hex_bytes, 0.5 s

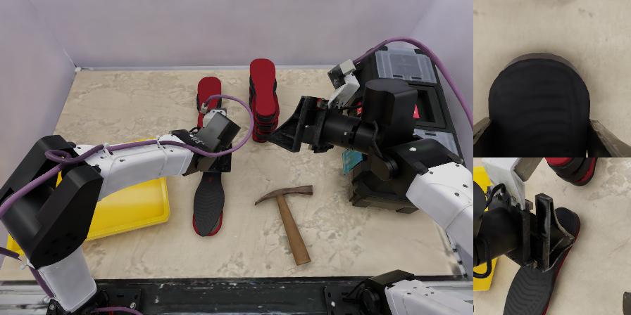R 107 465 314, -70 42 58, 70 58 42, 89. L -66 661 352, 0 82 57, 100 2 -3, 51. Camera 694, 0 87 49, 100 0 0

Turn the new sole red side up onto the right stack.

7FD80580480080080000F8CE86D6AB6037EE646E0D
